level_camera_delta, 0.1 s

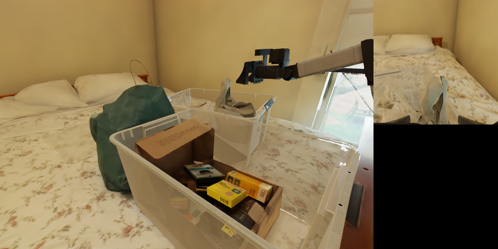R 287 176 930, -55 11 83, 83 -1 56, 73. Camera 423, 0 41 91, 100 0 0

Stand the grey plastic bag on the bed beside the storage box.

R500520514498502500500
